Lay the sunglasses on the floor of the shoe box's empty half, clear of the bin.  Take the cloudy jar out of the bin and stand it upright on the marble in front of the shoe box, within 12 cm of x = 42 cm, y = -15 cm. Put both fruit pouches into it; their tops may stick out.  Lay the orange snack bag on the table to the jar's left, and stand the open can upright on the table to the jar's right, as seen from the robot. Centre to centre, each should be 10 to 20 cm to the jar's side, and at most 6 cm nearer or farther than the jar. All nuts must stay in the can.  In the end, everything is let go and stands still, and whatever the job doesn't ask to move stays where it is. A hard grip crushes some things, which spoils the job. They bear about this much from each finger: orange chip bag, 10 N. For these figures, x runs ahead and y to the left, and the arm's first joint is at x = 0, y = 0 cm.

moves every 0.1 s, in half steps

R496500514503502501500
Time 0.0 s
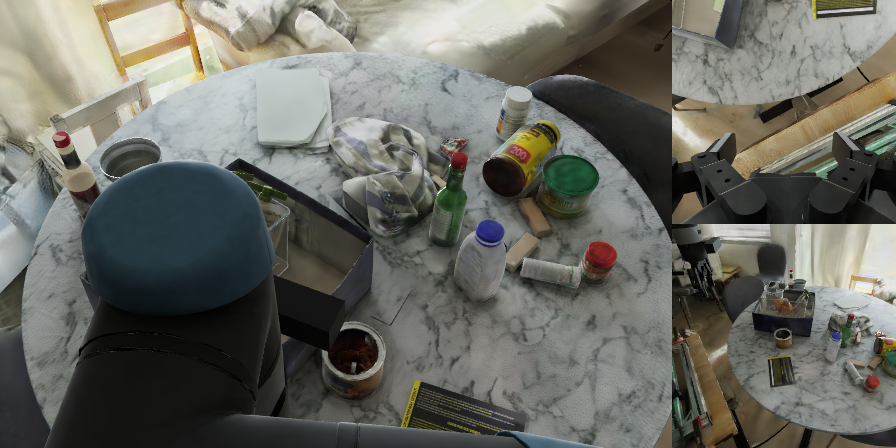C549 R482625295500600501592500460085

R488498551506508503500
R473500607513516507500
R450502671520526512500
R423512732525536518500
R431514696521530518500
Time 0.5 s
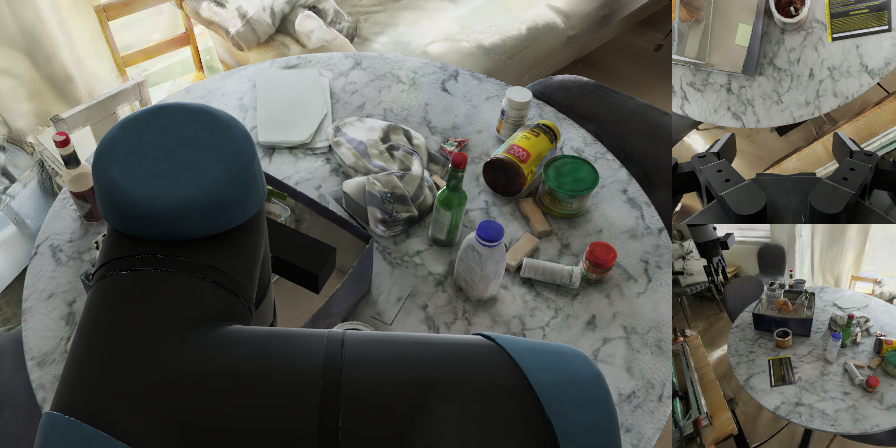C549 R477625313497600509587507452085

R411528730524536524500
R389544753524538528500
R407540705519532524500
R384558726522534529500
R365576729520536534500
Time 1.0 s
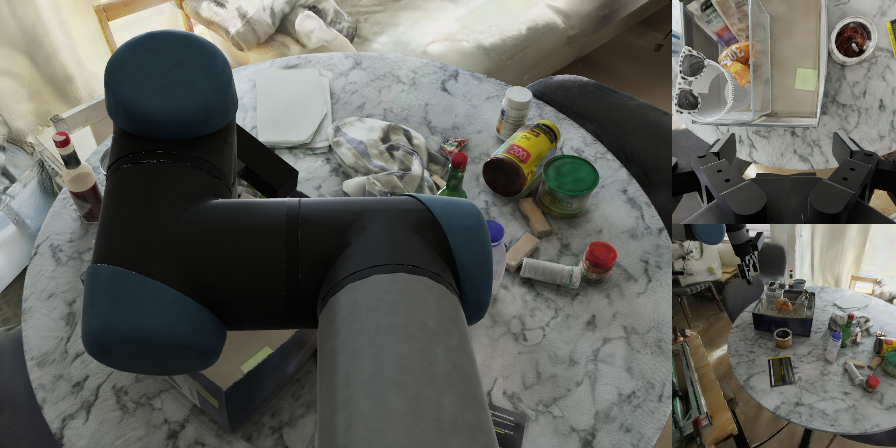C549 R463630347487597522575524439085

R389566680517528527500
R376580681516528530500
R374588665514526531500
R377588648511524530500
R397576617509520525500
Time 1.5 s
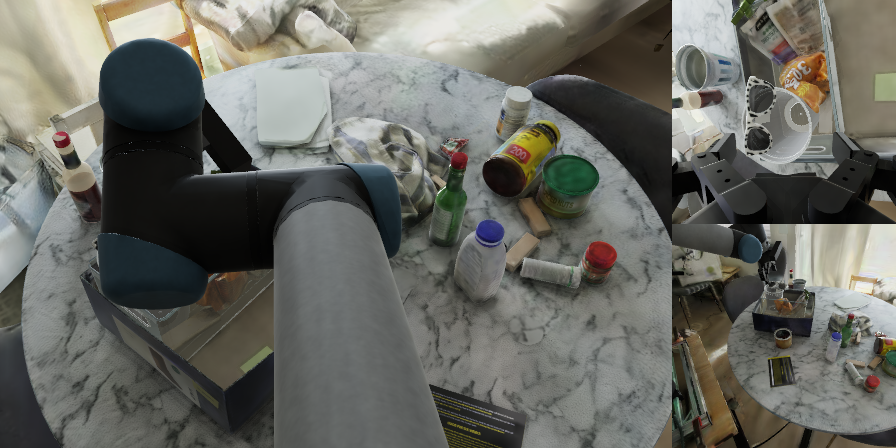C549 R445641374476591533560541431085

R427556577505514518500
R455536544501508511500
R475522522501504506500
R487512509
R493508504
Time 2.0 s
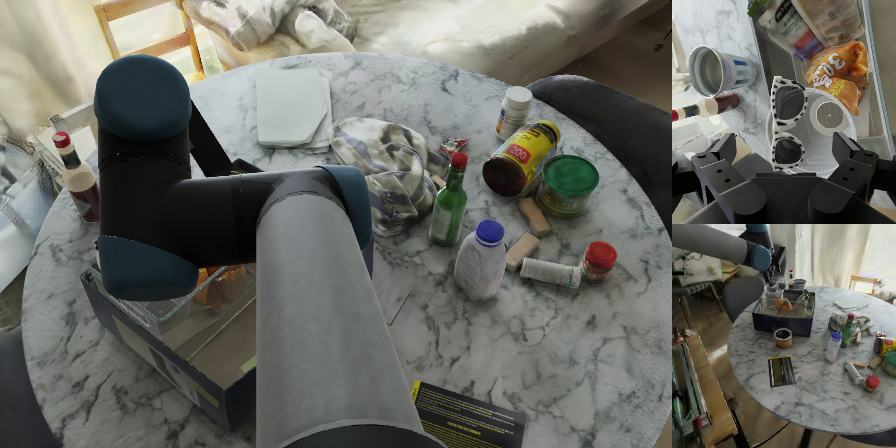C549 R438646382472589536554545430085

R496506500
R497504499
R497504499
hold
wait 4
R496510502500498500471
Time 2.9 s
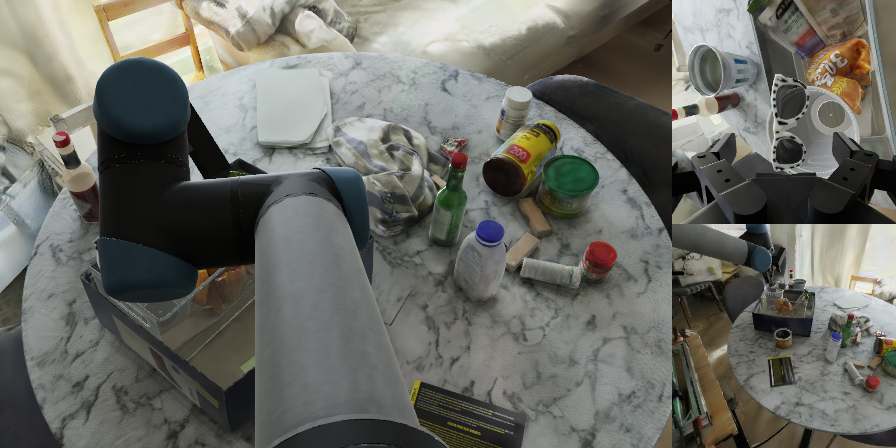C549 R437647382472589536554546430085

R491520505500494500471
R487530509500492500471
R485532510500492500490
R484534513500494500484
R483536516
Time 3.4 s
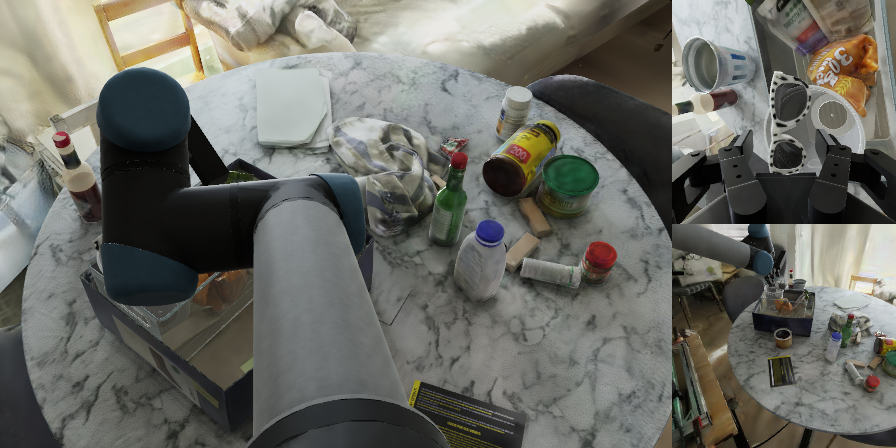C549 R436651383471589535556545431056

R484538517
R486534516
R489526513
R492520511
R495512507500500500460
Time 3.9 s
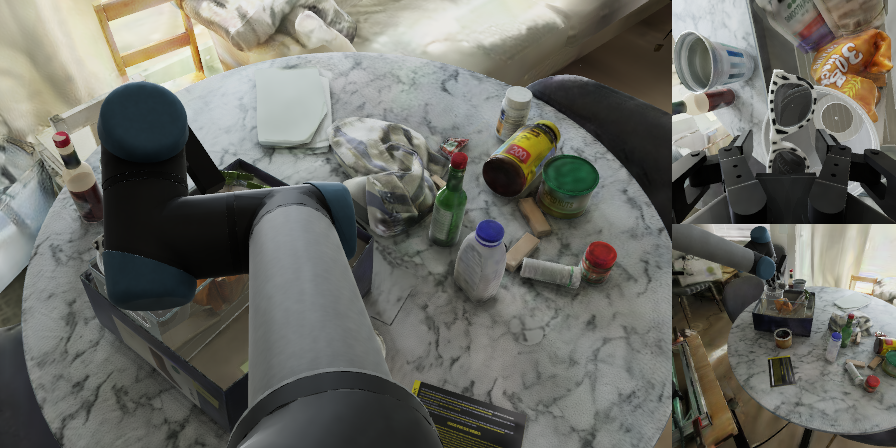C549 R434656385471589535557545431056

R497506506500500500460
R498502505500500500460
hold
R499498503500500500460
R501498502500500500472
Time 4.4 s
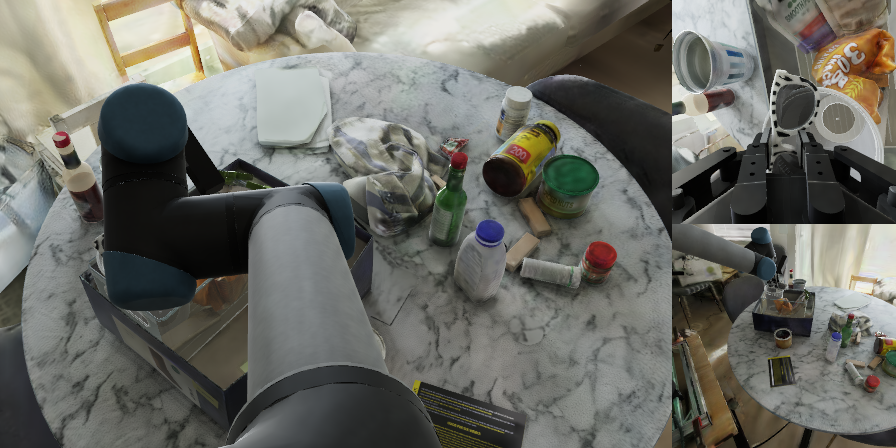C549 R434657385471589534557545431022

R501498502500500500478
R500500500500500500478
R500500500500500500478
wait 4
R502488499
R504476495
R506464495
R506460495
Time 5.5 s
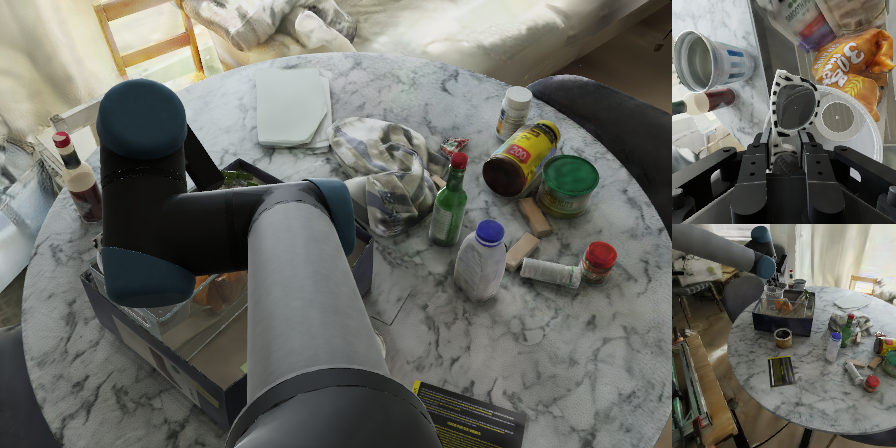C549 R434655385471589534557545431022

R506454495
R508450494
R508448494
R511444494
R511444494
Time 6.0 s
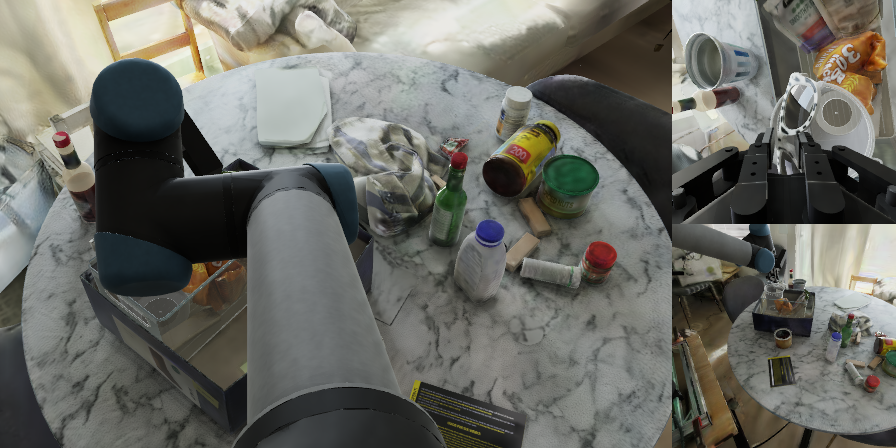C549 R434649384471589534557545431017

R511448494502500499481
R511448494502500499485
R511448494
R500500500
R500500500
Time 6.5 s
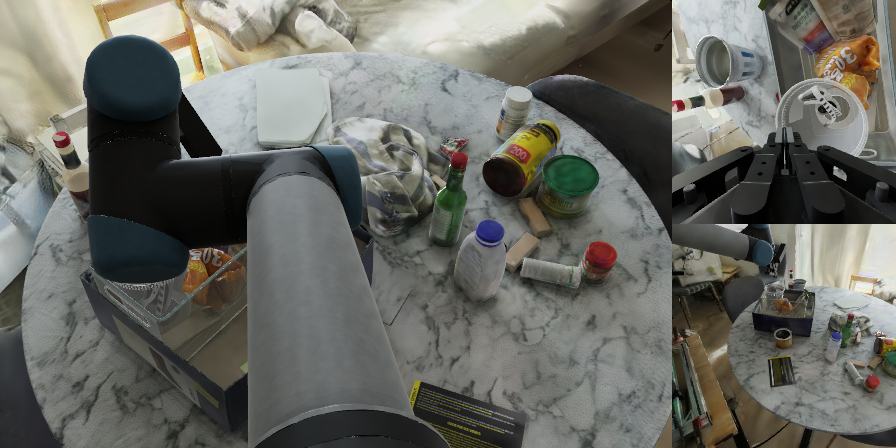C549 R435644383471589534557545431002

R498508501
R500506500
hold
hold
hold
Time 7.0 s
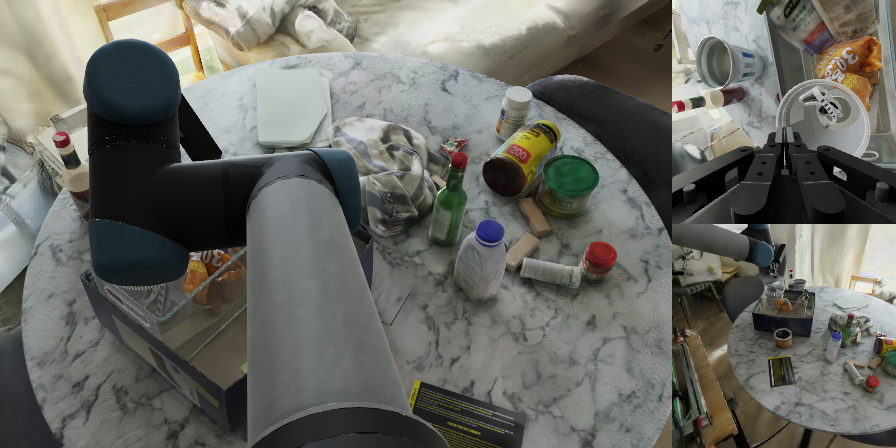C549 R435645383471589535557545432002

R504510498493492488514
R504518500490486476500
R504516500490486476500
R504518500489482470507
R504518500490480469500
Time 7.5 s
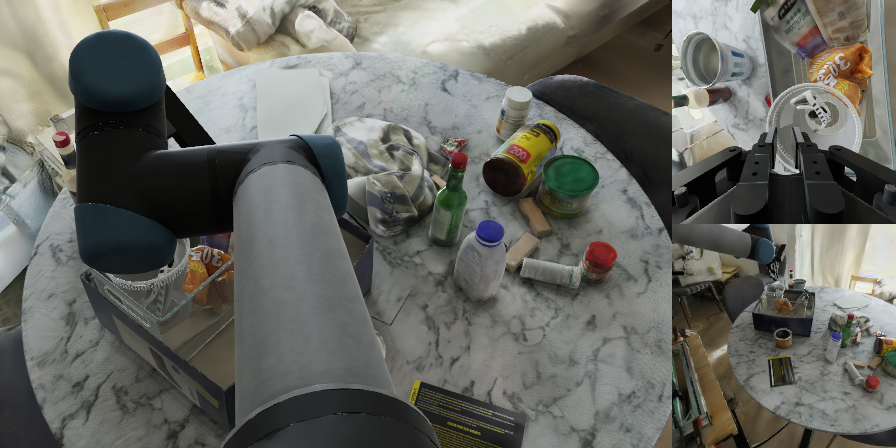C549 R435647383478593529565536433015

R504518500490480469493
R505518502490480469500
R505518502490480469504
R505516502491482471500
R504514503493484474500
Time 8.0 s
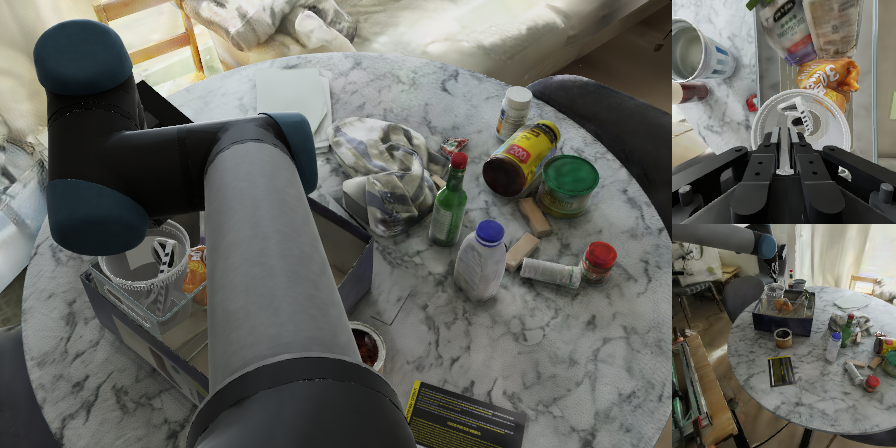C549 R436650383491597523576522439010

R503512501492484477509
R503512501493486479500
R503510501494486480500
R503510501494488480500
R501508502495490482500
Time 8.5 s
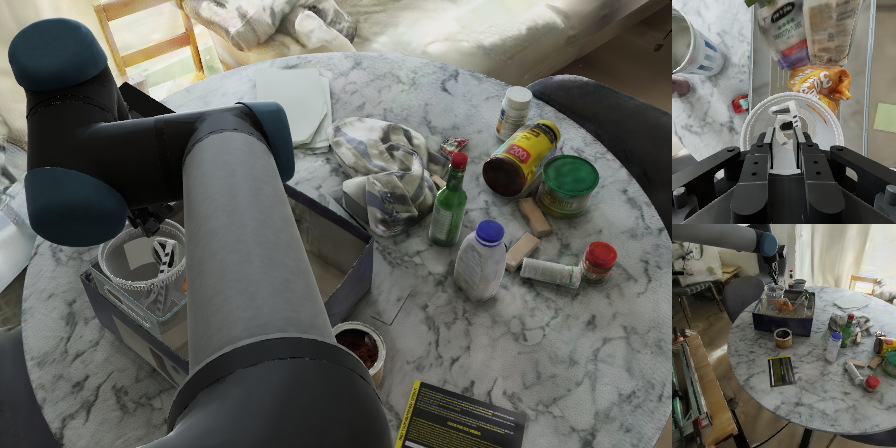C549 R437652383500598519582511444017

R501508502494490485500
R501506502495492487500
R501504502496492488500
R501504502496492488500
R501504502496492488500
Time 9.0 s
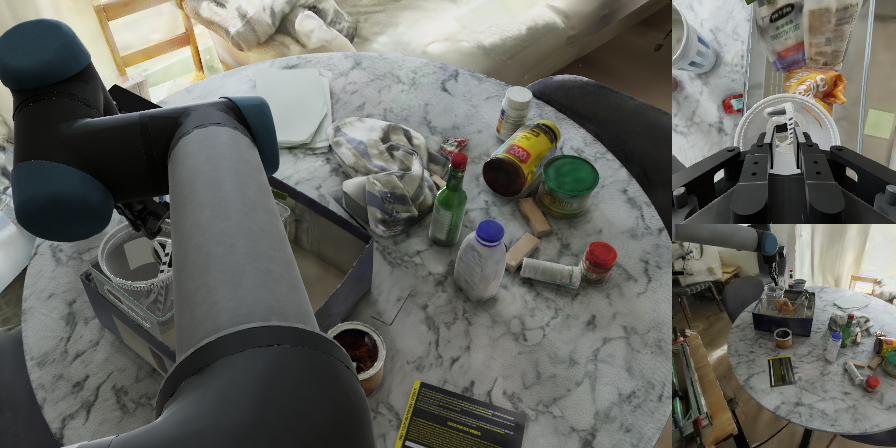C549 R437654383507598517585503447017

R501506502496492488500
R501506502496492488500
R501506502495492487500
R501506502495492487500
R501504502495492487500
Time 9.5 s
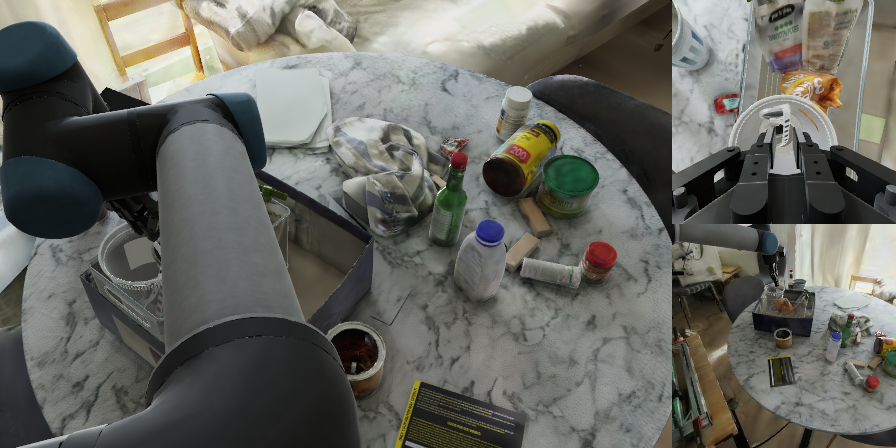C549 R438655383512598515587497450017

R501504502497492490500
R501502502498494492500
R501500502500496496500
hold
hold
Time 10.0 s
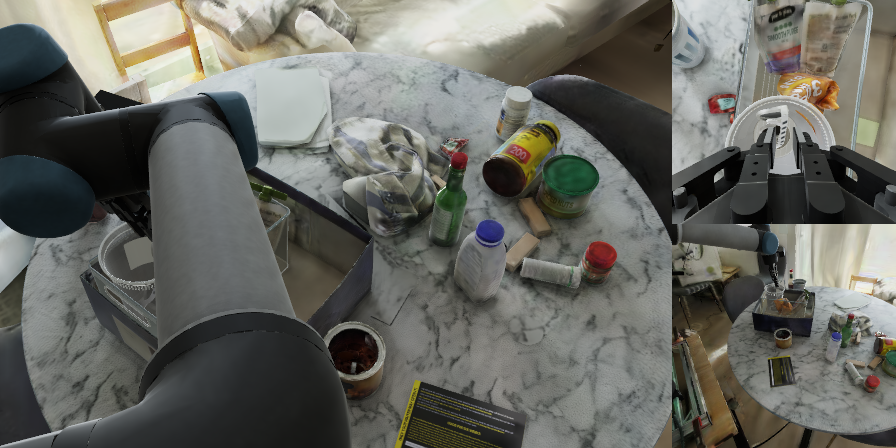C549 R438655383516598515588493452017

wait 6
R499512494496504505500
R497524490489506510500
R495534487486508512500
R497538486485508515500
R499540489486508512500
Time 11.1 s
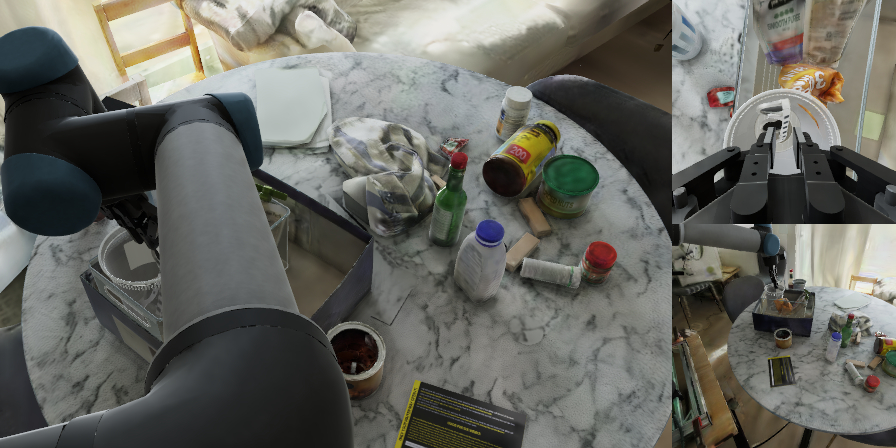C549 R437658382512599510587494451017

R502544490489508510500
R503546494491506509500
R503550494492506506500
R504552495494504505500
R504544495496504505500
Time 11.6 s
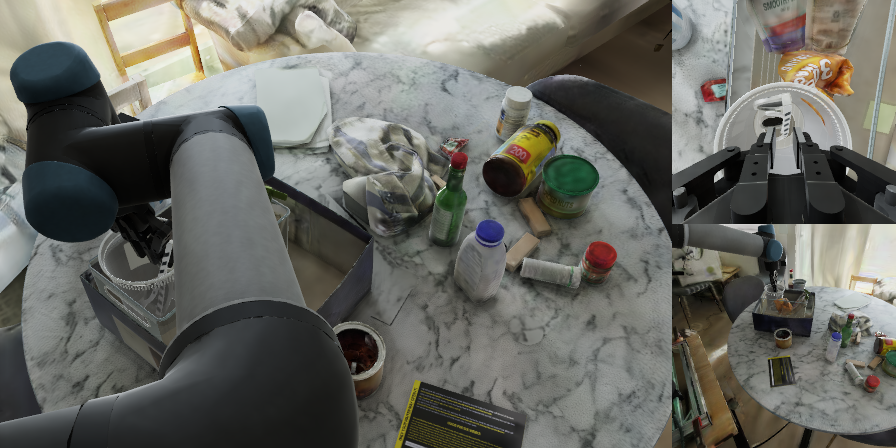C549 R437665381508600505586496449017

R505546497
R506546499
R507548501
R507550501
R507542501
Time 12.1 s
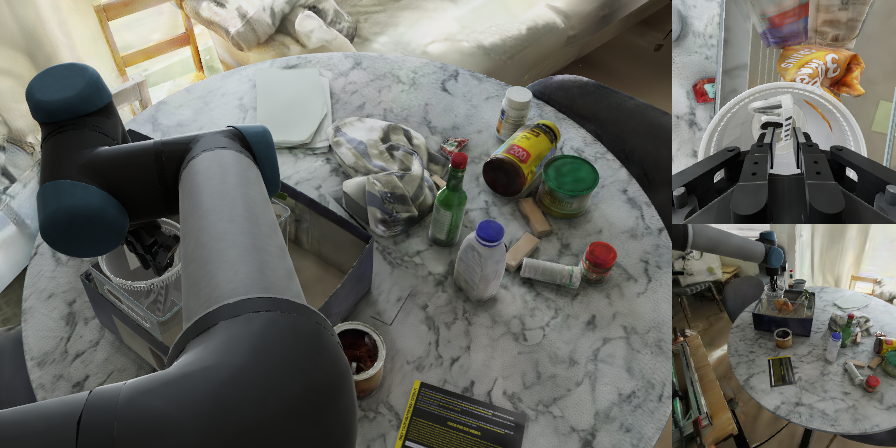C549 R437671381507600505586496449017

R507534501
R507524501498502501483
R506516499498502501483
R504510500498502501483
R504508500
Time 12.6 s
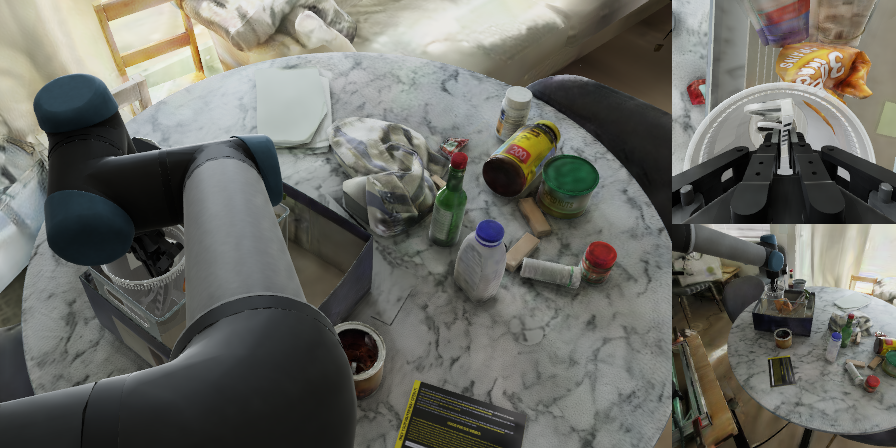C549 R437674381507600504586496448007

R504506500500500500494
R504506500500500500493
R504504500500500500493
R504504500
R504504498
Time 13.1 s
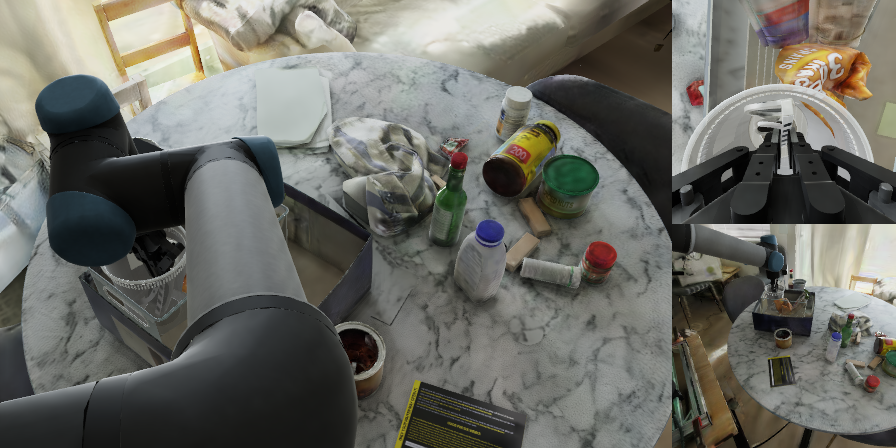C549 R437674381507600504586497448007

R504504498
R502504499
R501490497
R501478497
R500466496
R499456498
R497448499
R497444499
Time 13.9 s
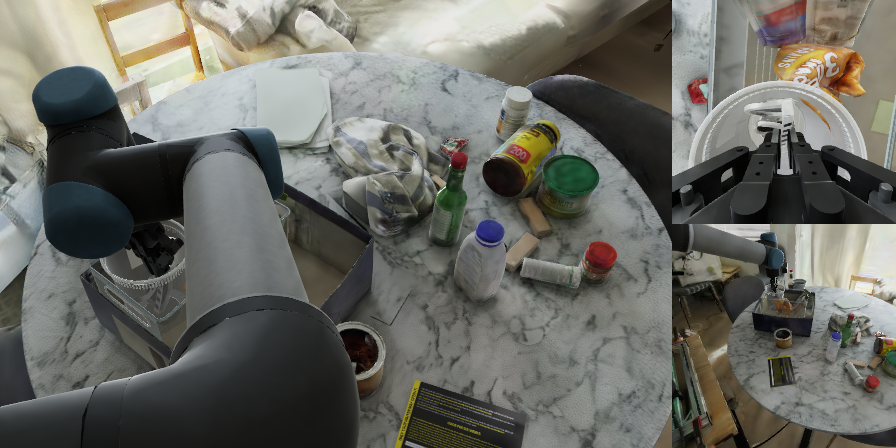C549 R438671380507600503586496448007

R496440500
R496438500
R496438500
R496436500
R496444500
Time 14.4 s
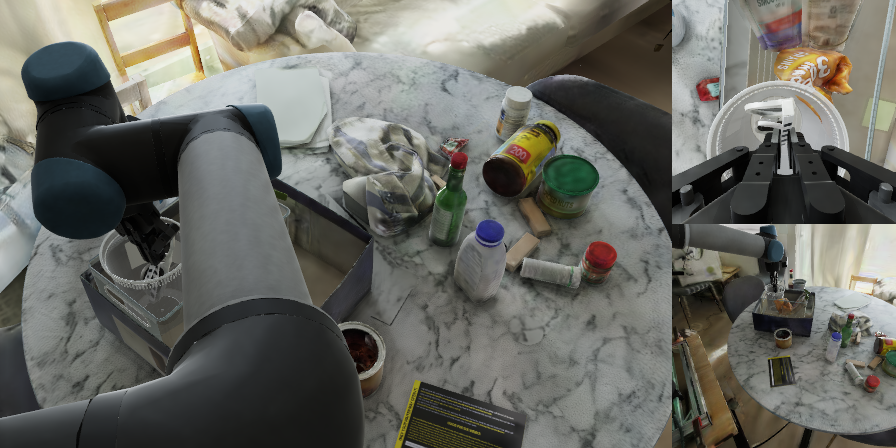C549 R438664380507600503586496448007

R496444500
R496442500
R496440500
R495438498
R495438498
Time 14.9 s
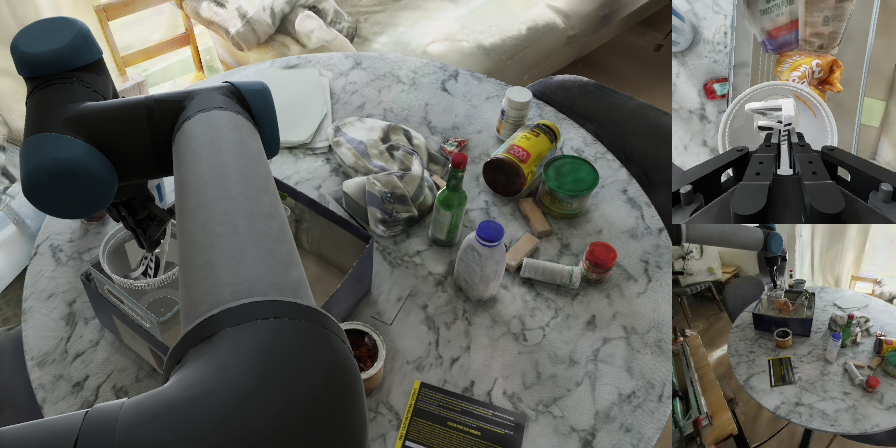C549 R437658381507600503585496448007

R495436498
R495440498
R496440500
R496440500
R496438500
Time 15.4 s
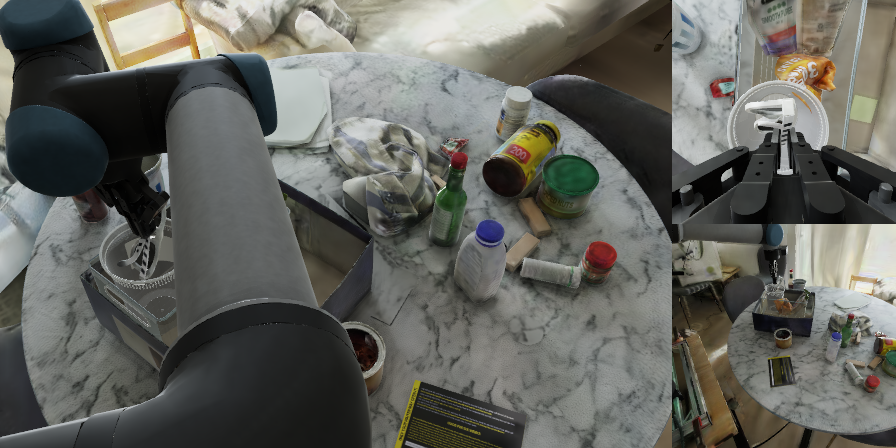C549 R437650381507600503585496448007

R496438500
R496436500
R495436498
R495442498
R496442497
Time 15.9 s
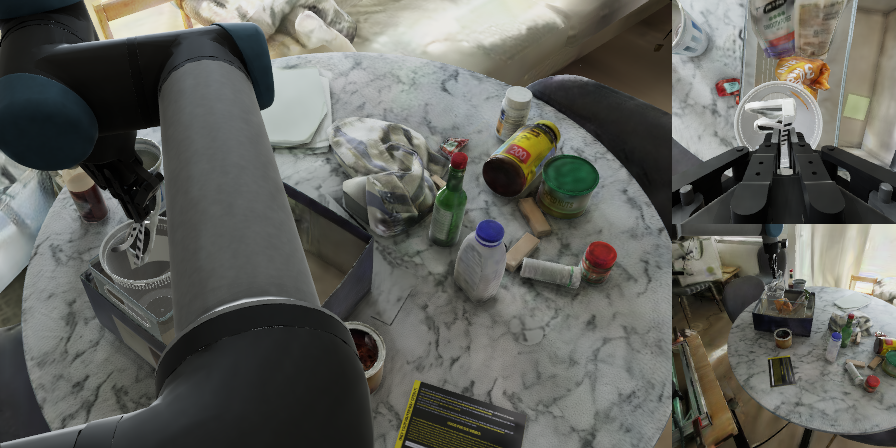C549 R437643381507600503585496448007

R496442497
R496440497
R496440497
R496450497
R495462498
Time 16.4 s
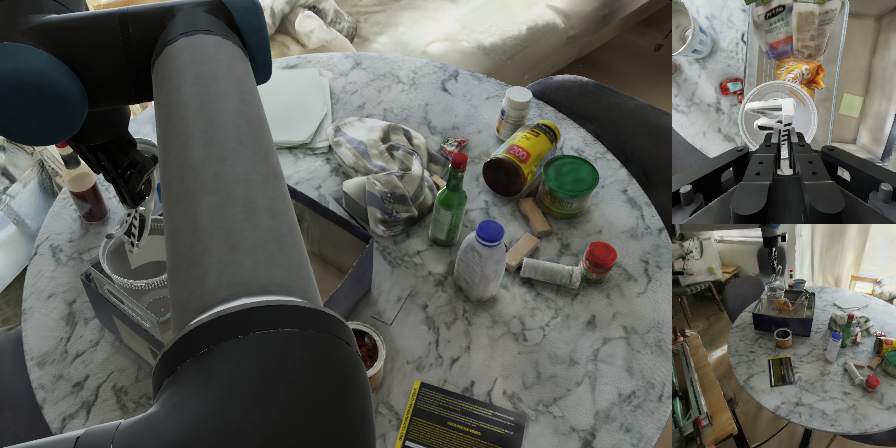C549 R437637381507600503585496448007

R495472498
R496480497
R496484497
R497486499
R497488499
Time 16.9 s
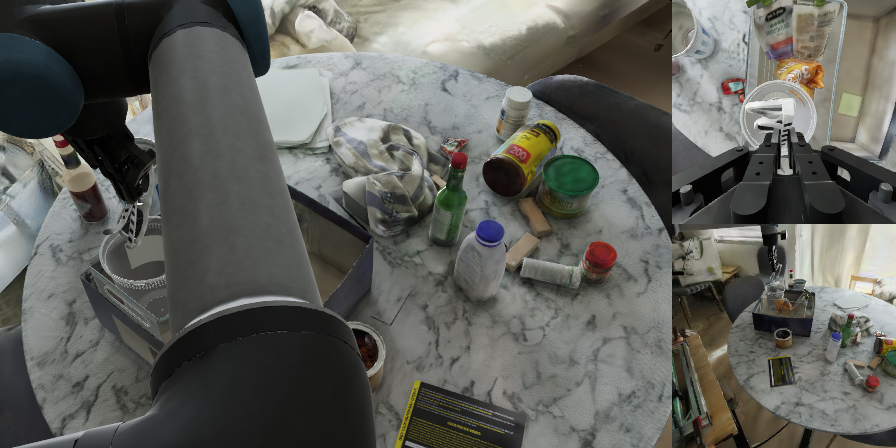C549 R437635381507600503586496448007

R497490499
R497494499
hold
hold
hold
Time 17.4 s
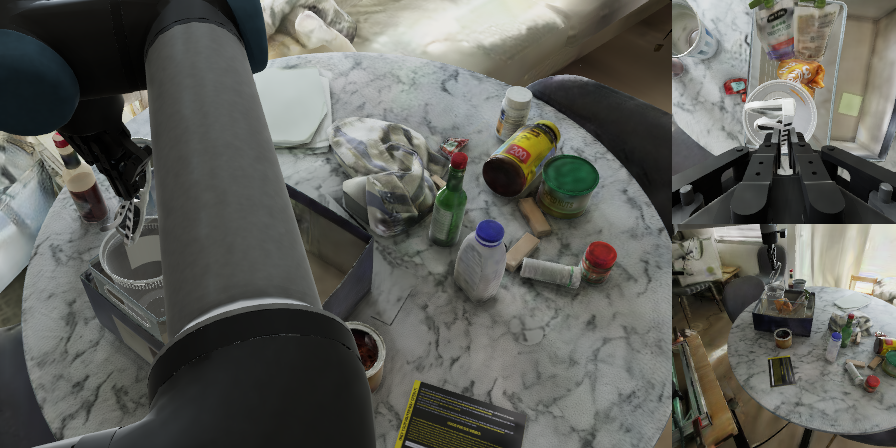C549 R436633380507600504586497448007

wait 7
R513506495495506503493
R544516481481522508493
R586526462464546517493
R627530436443574525493
R654522415425598533493
R662504399416614537493
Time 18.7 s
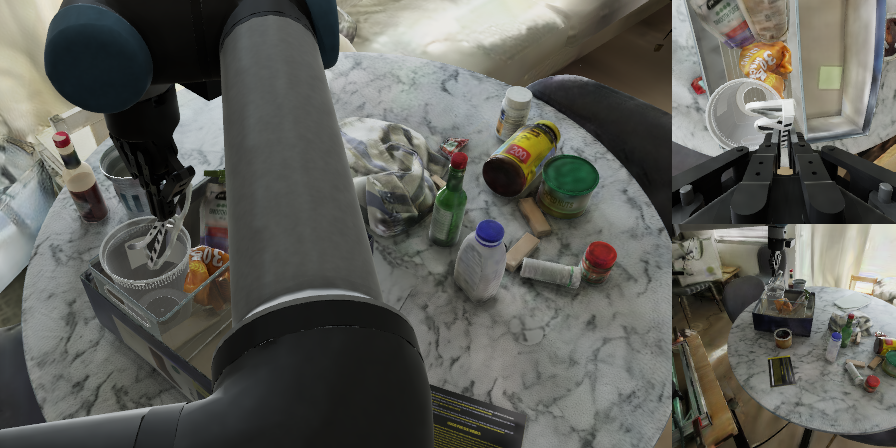C549 R450637374495598483570491429007

R653486399411620538493
R629470410418612534493
R597466431435590527493
R563472456456562519493
R536480474474536511493
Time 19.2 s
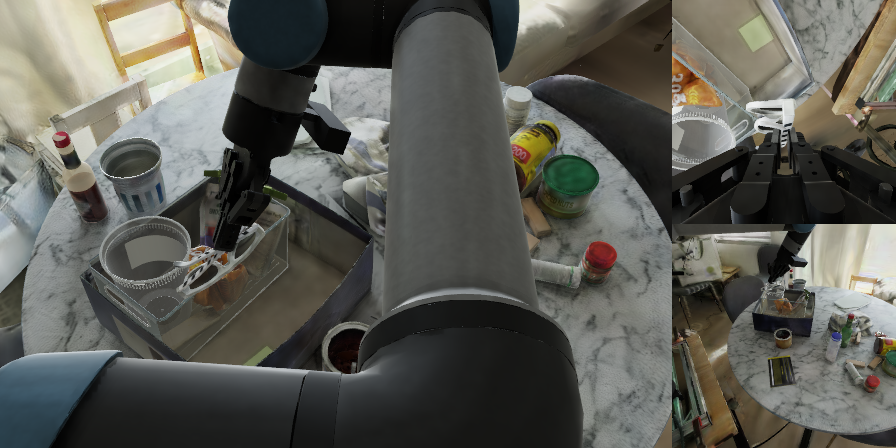C549 R468635362464583458530467410007

R519488485488520507493
R510492493495510503493
R504494495
R504496498
R504496498
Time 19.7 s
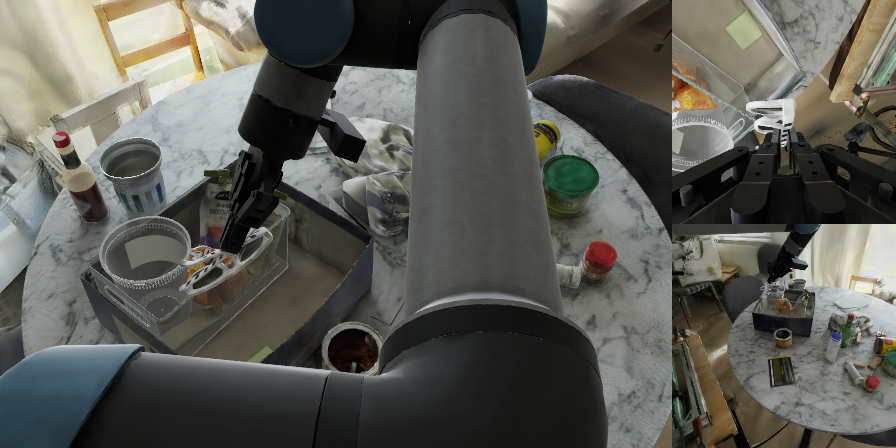C549 R469634361460581457525464410007

hold
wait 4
R498514501
R498526501
R498536501
R498544501
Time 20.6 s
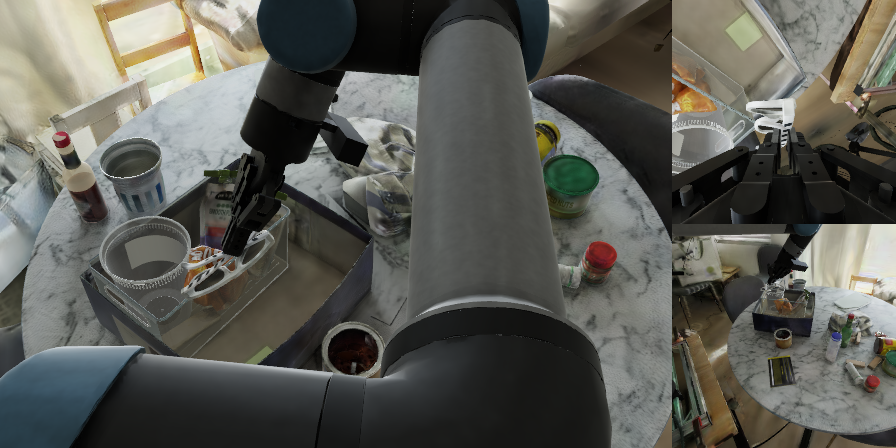C549 R470635361460581457525464410007

R500544500
R500548500
R500552500
R498554501
R499556503
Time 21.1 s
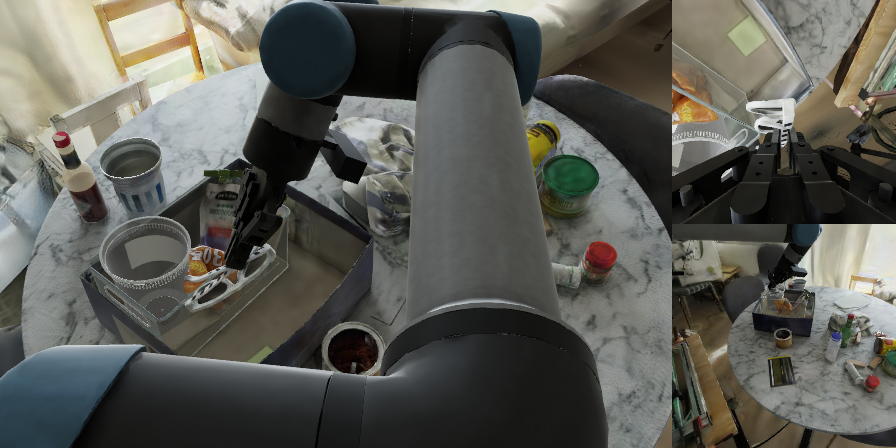C549 R470641360460581457525465410007

R499556503
R501558502
R500558500
R500552500
R500550500
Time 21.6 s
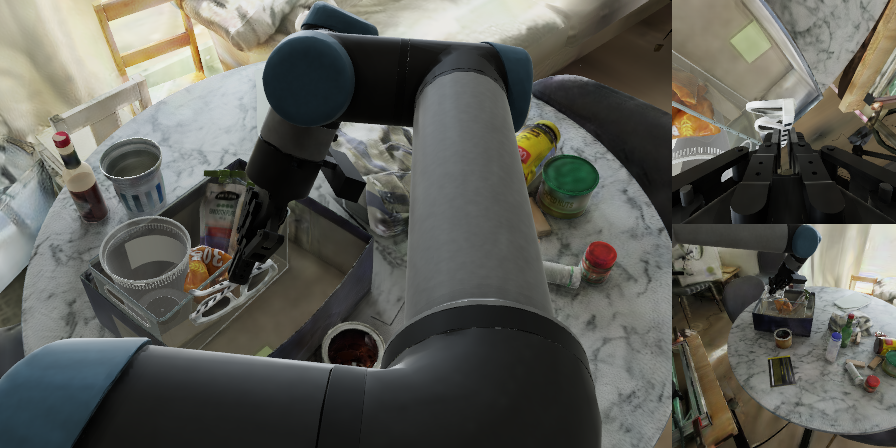C549 R470649360460581457525465410007

R500552500
R500554500
R501556502
R501556502
R501558502
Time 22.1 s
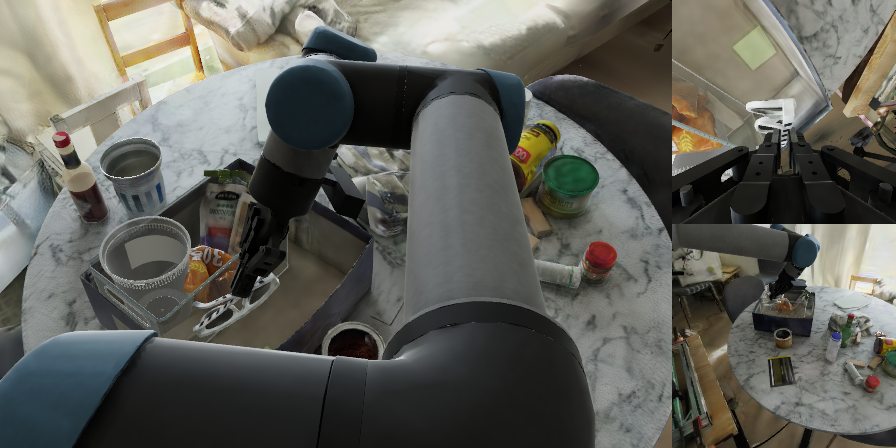C549 R470656360460581457525465410007

R501558502
R500552500
R500552500
R500552500
R500554500
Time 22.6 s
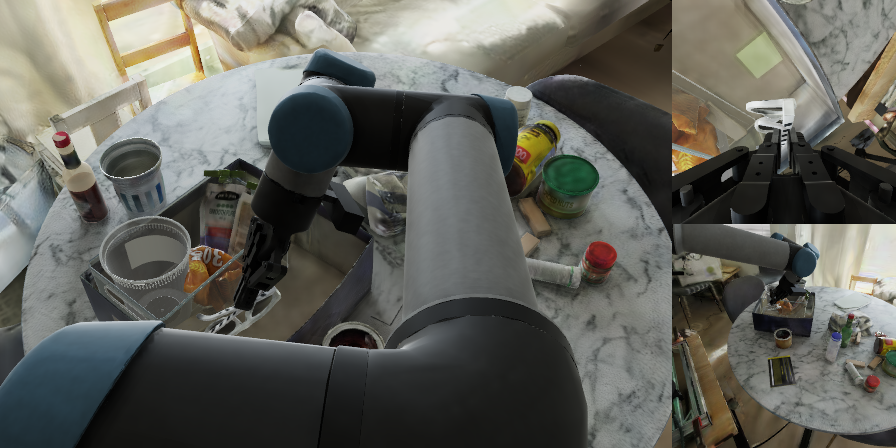C549 R470662361460581457525465410007

R500556500
R500558500
R500558500
R500558500
R500552500
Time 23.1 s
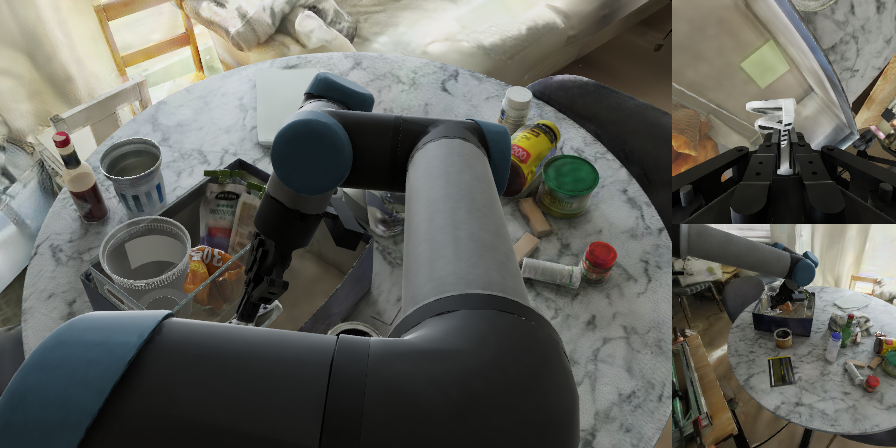C549 R470670361460581457525465410007

R500552500
R502552499
R502554499
R502556499
R502552499
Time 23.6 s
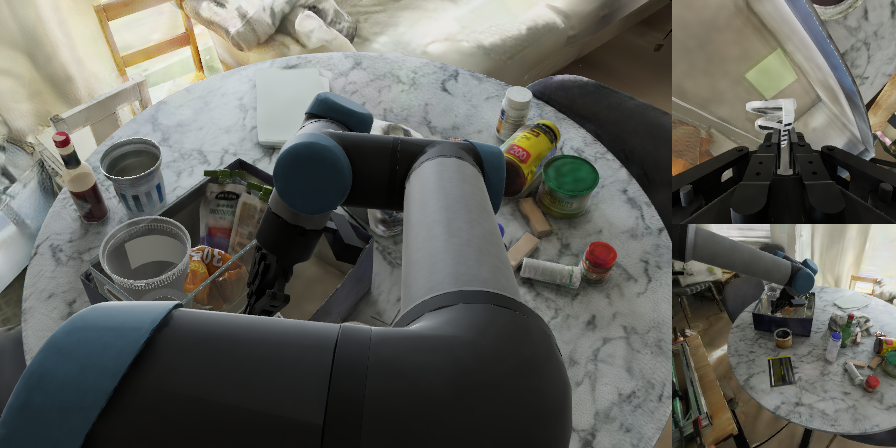C549 R470676361460581457525465410007

R500546500
R500540500
R500532500
R500528500
R500522500498498501518
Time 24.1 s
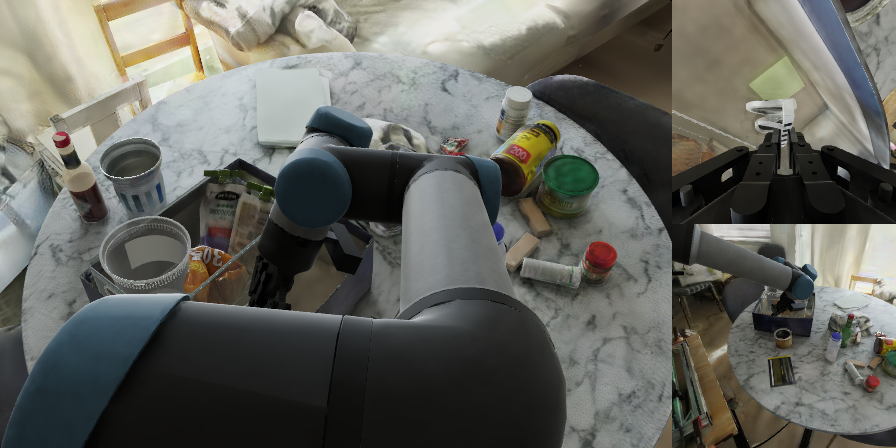C549 R470681361460581457525465410007

R500516500498498501518
R500512500498498501518
R500510500500500500518
R500508500499500498510
R501508502
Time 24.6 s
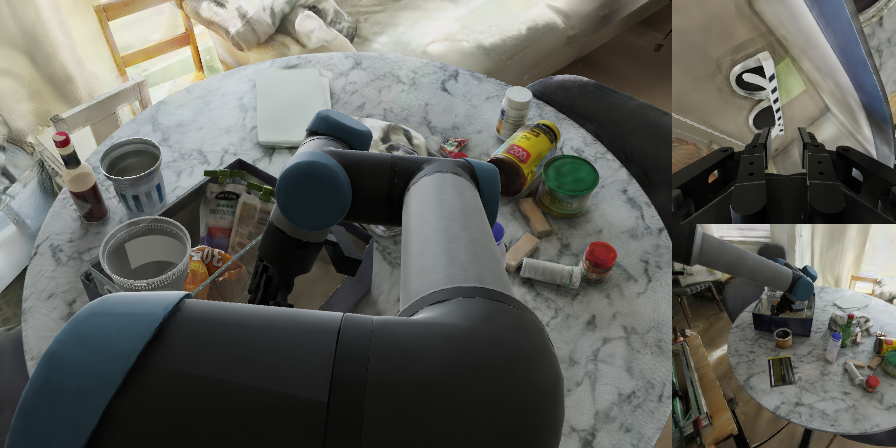C549 R470682361460581457525465410025

R500506500
R500506500
hold
hold
hold
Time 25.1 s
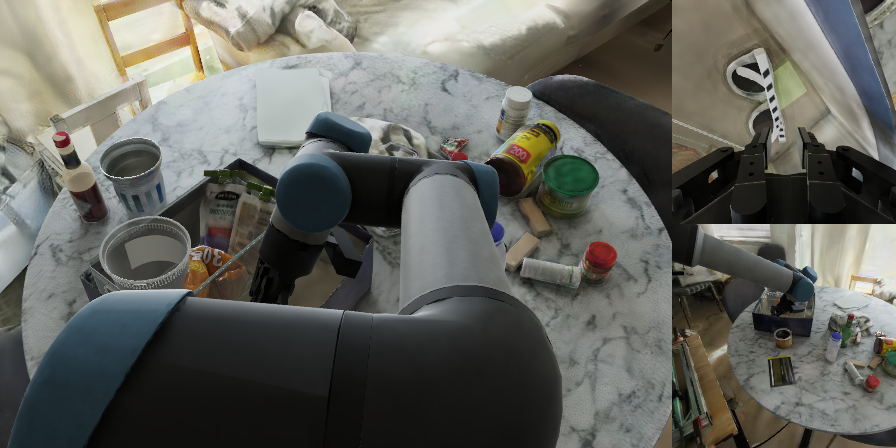C549 R470683361461581457525464410025

hold
R500486500
R500474500
R500462500
R500462500
R500456500
R500454500
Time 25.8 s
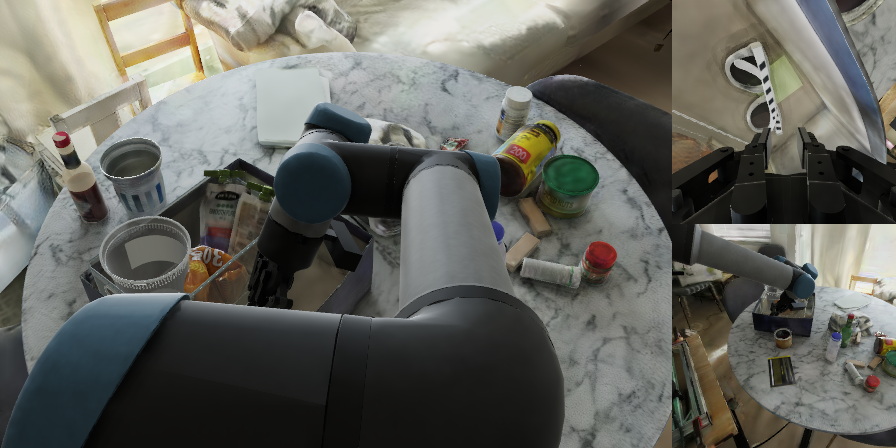C549 R470679361461581456525464410025

R500450500
R500456500
R500452500
R500450500
R500448500
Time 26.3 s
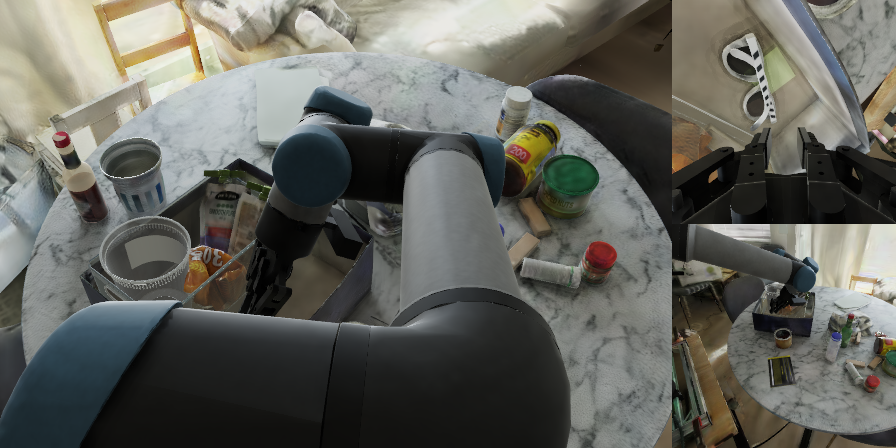C549 R470674361461581456525464410025

R500454500
R502452499
R501450497
R501448497
R501454497
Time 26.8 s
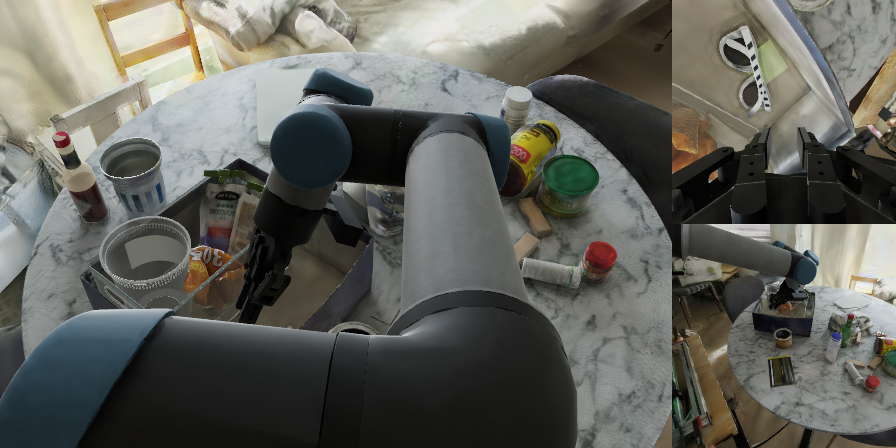C549 R470667361461581456525464410025

R500452500
R500450500
R500448500
R500454500
R502452499501500502505
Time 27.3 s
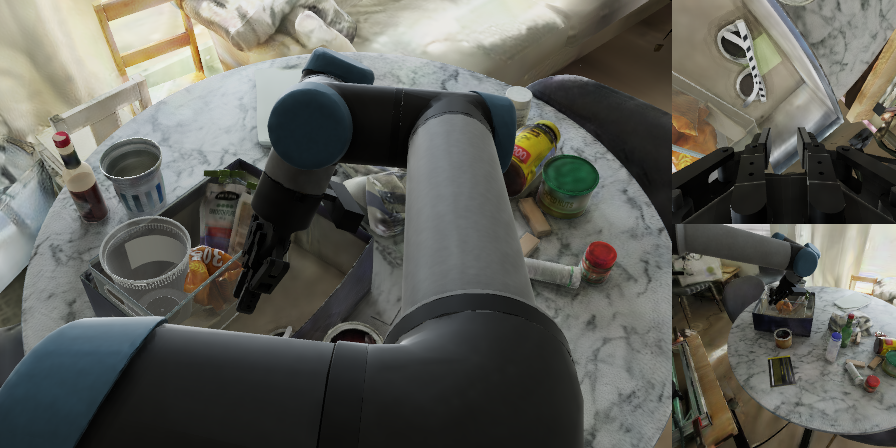C549 R470661361461581456525464410025

R502452499501500502505
R501448497501500502505
R502454499501500502505
R502464499
R502474499
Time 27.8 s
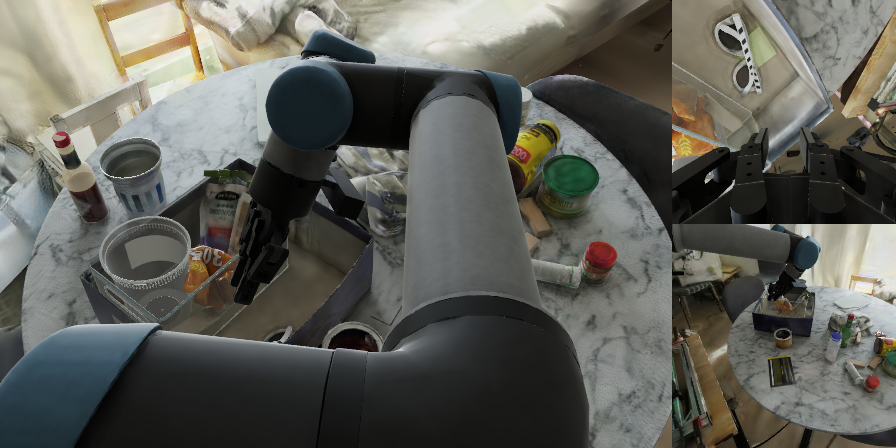C549 R470656361460581456525463410030

R502482499
R502488499
R502490499
R503494501
hold
